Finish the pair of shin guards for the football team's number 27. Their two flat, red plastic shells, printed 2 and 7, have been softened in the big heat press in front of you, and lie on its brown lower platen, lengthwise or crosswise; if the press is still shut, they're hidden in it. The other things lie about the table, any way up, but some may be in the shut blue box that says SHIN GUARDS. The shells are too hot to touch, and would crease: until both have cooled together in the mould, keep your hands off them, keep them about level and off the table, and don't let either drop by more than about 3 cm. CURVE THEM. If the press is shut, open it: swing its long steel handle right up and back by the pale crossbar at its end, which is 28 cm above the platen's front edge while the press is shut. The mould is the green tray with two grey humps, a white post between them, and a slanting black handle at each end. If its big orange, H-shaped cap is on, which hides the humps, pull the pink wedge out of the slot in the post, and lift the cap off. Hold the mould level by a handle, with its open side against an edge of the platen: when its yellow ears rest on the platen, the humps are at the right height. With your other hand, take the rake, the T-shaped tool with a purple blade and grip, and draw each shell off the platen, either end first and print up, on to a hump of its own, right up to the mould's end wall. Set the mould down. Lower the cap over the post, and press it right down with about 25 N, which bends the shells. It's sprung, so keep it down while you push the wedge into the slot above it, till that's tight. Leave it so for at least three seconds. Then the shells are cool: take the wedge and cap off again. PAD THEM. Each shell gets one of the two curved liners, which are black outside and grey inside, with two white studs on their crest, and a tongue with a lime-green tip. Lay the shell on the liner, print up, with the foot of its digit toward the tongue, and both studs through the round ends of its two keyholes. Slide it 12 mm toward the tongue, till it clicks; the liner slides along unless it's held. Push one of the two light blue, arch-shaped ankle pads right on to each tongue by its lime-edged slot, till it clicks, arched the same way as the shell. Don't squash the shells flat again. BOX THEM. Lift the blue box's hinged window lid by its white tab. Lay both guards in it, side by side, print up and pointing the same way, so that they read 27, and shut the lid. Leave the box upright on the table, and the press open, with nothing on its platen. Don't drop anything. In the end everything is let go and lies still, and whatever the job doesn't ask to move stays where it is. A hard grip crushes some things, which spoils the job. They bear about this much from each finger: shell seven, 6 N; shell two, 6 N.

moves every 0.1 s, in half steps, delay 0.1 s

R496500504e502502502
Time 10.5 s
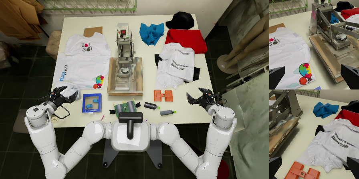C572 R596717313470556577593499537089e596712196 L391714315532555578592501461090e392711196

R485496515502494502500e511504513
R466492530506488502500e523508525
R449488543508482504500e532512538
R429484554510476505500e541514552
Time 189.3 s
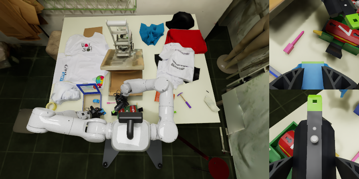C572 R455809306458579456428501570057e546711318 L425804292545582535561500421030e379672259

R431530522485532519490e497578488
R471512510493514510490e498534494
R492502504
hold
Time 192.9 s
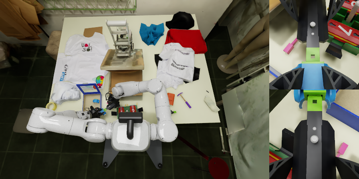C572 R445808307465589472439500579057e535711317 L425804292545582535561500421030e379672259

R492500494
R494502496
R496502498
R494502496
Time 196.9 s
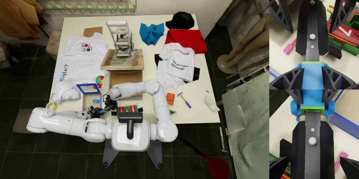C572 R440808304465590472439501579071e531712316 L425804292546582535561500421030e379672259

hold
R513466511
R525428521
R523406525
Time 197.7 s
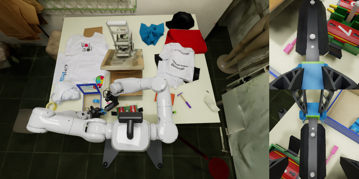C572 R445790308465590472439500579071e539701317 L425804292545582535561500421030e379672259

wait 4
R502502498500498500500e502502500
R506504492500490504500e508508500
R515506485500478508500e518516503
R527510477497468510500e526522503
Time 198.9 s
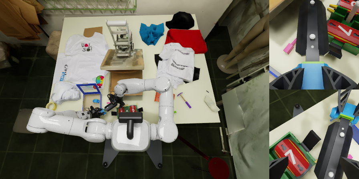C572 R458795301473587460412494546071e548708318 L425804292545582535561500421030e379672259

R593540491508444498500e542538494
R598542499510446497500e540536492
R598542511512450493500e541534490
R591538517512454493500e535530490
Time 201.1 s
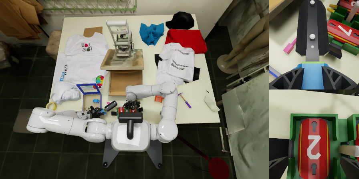C572 R492820301505594466401500485071e558722315 L425804292545582535561500421030e379672259

R503530488
R503528490
R503528490
R503528490
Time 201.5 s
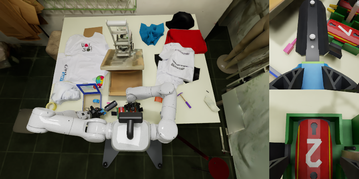C572 R492825299505594466401500485071e558726314 L425804292545582535561500421030e379672259

R503530488
R503530488
R505528490
R505528490
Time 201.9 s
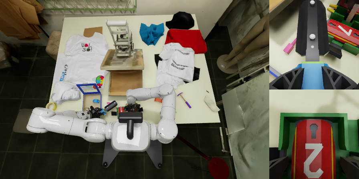C572 R492831297505594466401500485071e557728314 L425804292545582535561500421030e379672259

R502518494
R500506496
R500500500502500500495
R500500500500500500495
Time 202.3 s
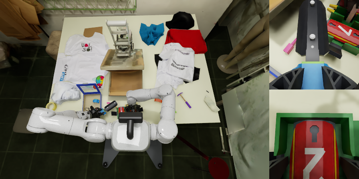C572 R493833296506594466401500485070e556730313 L425804292545582535561500421030e379672259

R502500500500500500495
R502502502500500500495
R502500502500500500495
R502500502500500500495
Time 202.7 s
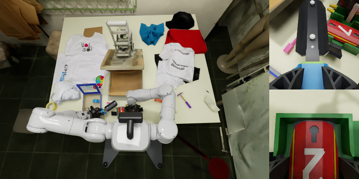C572 R493833296505594466401500485064e556730313 L425804292545582535561500421030e379672259

R500500500500500500495
R500500500500500500495
R500500500500500500509
hold
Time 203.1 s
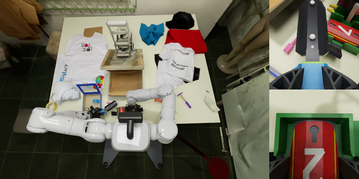C572 R493833296505594466401500485063e556730313 L425804292545582535561500421030e379672259

hold
hold
R500482506
R499466514
R495442518
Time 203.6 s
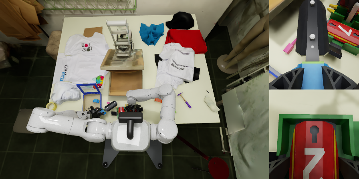C572 R493830297506594466401501485063e557727314 L425804292545582535561500421030e379672259

R495428516
R493408512502502502500
R492396506
R470402506498516504500
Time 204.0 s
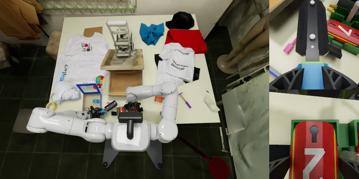C572 R492813298506594466401501486063e560719315 L425804292545582535561500421030e379672259

R449416509496530506500e496452508
R441424511494536506500e490456507
R439426513496534504500
R463458508498518504500
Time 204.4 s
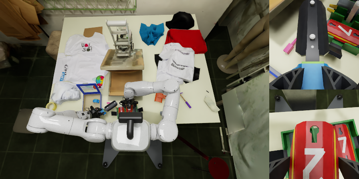C572 R482797300494592461401498511063e560711316 L425804292545582535561500421030e379672259

R486486503
hold
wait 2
R488498497498506500500e494500502
R459496490494520504500e480496505
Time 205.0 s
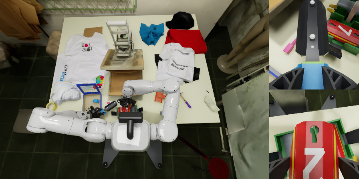C572 R480795300492592461401497514063e558710317 L425804292545582535561500421030e379672259

R421494488490536505500e461492508
R398496494490548503500e443488509
R388500506492558502500e434484506
R393506518496562498500e430482504
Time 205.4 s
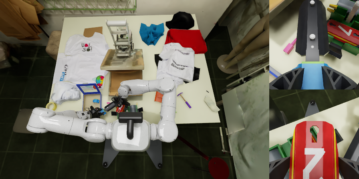C572 R459794299474588460412496548063e549708318 L425804292545582535561500421030e379672259

R408512531500558492500e430484500
R430516536505550488500e434486496
R452516531507538490500e448488495
R475510521504522492500e468492496
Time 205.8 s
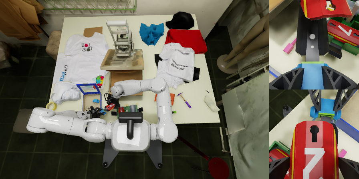C572 R444796305466590473436499577063e538706318 L425804292545582535561500421030e379672259

R492504508502508496500e486498499
hold
hold
hold
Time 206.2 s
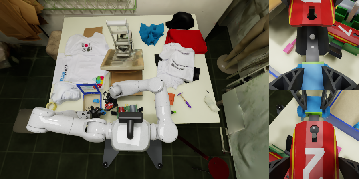C572 R443797306467591475439499579063e535706317 L425804292545582535561500421030e379672259

hold
R500512500
R500524500
R502532498
R502528498
R500526498500500498500
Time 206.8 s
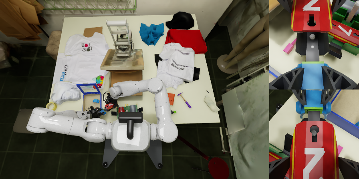C572 R443802306467591475439499579063e534708317 L425804292545582535561500421030e379672259

R500524498
R500518498
R500510498
R498504498
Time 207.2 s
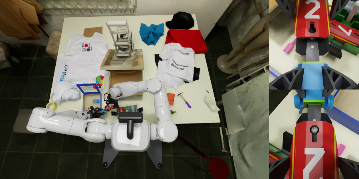C572 R443805306468591475439500579063e533709317 L425804292545582535561500421030e379672259

R498508498
R498514498
R500516498
R500516498
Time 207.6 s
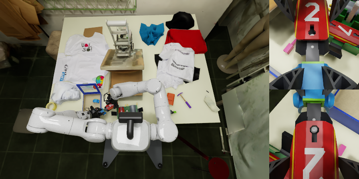C572 R443807306468591475439500579063e533710317 L425804292545582535561500421030e379672259

R500510498
R500512500
R500512500
R500512500
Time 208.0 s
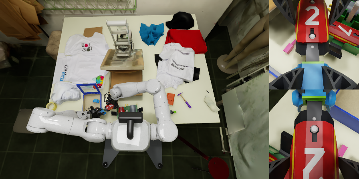C572 R443809306468591475439500579063e532711317 L425804292545582535561500421030e379672259

R500508498
R500506500
R498504498
R496504496
R494502494
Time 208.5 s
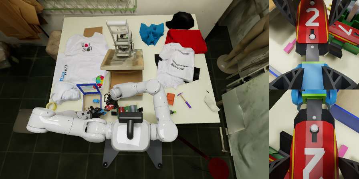C572 R442809306468591475439500579063e532712317 L425804292545582535561500421030e379672259

R494502494
R494502494
R494500494
R492500494
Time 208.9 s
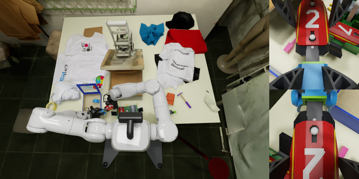C572 R442809305468591476439500579063e531712316 L425804292545582535561500421030e379672259

R490500491
R490500491
R492500492
R492500492
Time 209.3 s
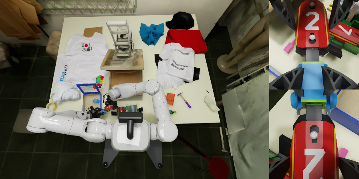C572 R441809305468592476439500579063e530713316 L425804292545582535561500421030e379672259

R492500492
R494500492
R496500494
R498500496
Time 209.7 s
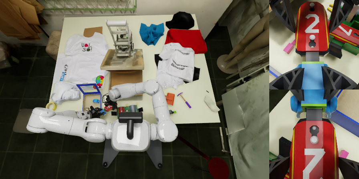C572 R440809304468591475439500579063e530713316 L425804292545582535561500421030e379672259

R498500496
R498500496
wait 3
R498500498500500500514
R500500500500500500514
R500500502500500500509
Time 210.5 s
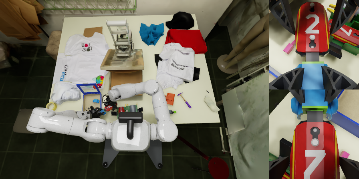C572 R440809303468591475439500579075e530713316 L425804292545582535561500421030e379672259

hold
R517460513
R533420522502496500500
R545408521510484499500
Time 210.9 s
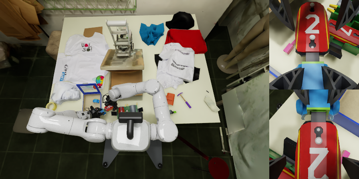C572 R443802305468591475438500578077e533707317 L425804292545582535561500421030e379672259

R554420505514474497500
R556426497516468497500
R556428499516468497500
R532456500522436507500
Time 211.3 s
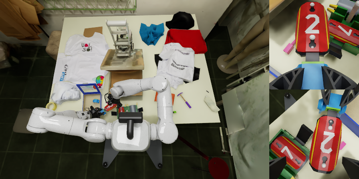C572 R454787304475594478422495563077e539694316 L425804292545582535561500421030e379672259

R510486503527406520500
R508502502527398522500
R506502502527398522500
R504502504527398522500
